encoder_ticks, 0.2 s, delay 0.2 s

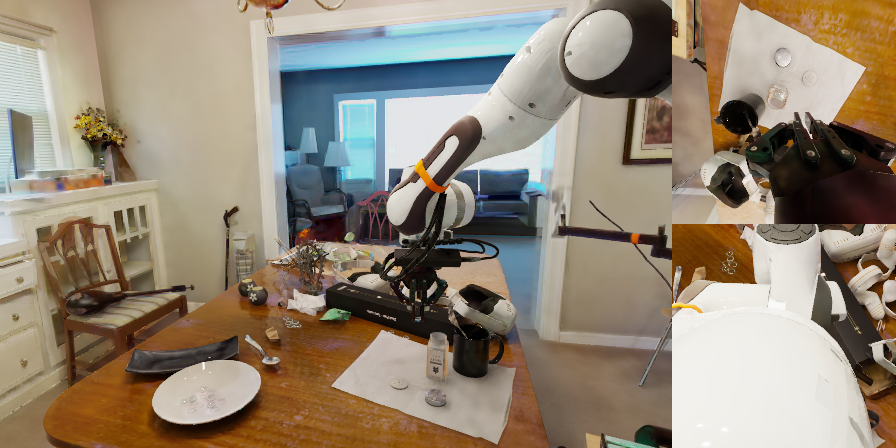R joints -18 10 -16 -126 5 136 32, 452 -301 142, -2 3 -100, 93 36 -1, 15. Camera 225 542 535, 45 -87 -20, -89 -46 -1
1839,2166,1870,609,2101,3599,2407,15

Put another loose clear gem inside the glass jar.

1841,2093,1850,500,2065,3661,2451,0
